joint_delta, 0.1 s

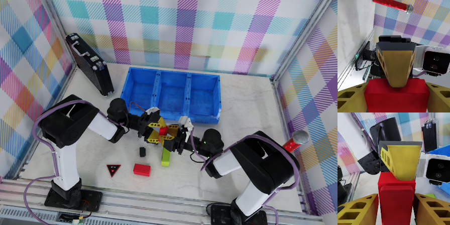R joints 36 98 19 79 -39 16, 236 -4 158, 26 96 0, 93 -25 -26, 40. L joints -26 112 38 77 79 -109, 245 3 156, -26 -97 1, 27 -6 96, 63. Camera -128 -44 833, 57 4 -82, 10 -99 2

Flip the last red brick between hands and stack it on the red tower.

R501502502500502500483 L500500500500501500493
